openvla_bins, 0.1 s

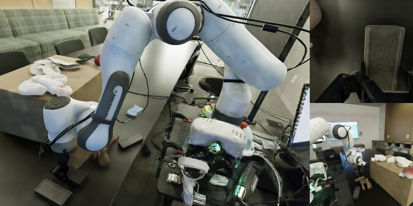R -339 284 674, -15 83 53, -36 45 -82, 51. Camera 666, 15 -83 -53

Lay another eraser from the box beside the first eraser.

128 128 128 128 128 128 51
